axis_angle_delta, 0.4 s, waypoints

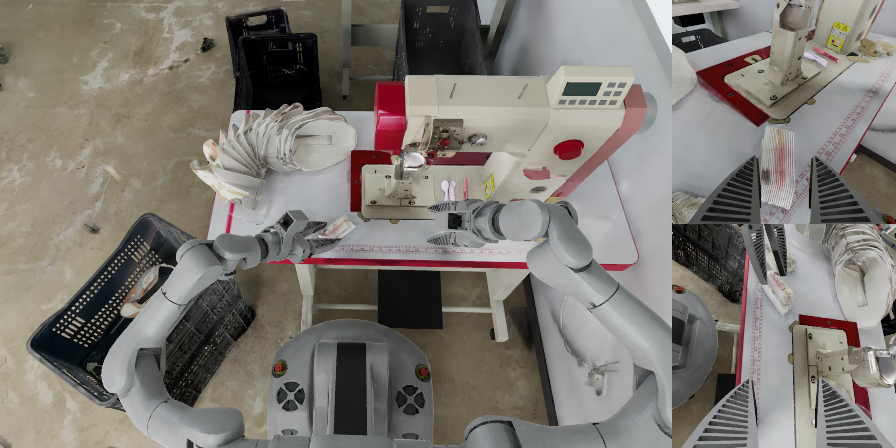R 518 -187 192, 42 37 -83, 89 0 45, 66. L 557 66 61, 49 -62 -61, -76 -65 4, 55. Camera 1 11 1124, 48 3 -88, 3 -100 -2

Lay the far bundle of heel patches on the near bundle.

right position: 0.0 0.0 0.0; gripper: 6.8
left position: -1.4 2.1 5.2; rotation: 0.59 -0.75 0.30 0.6; gripper: 5.6
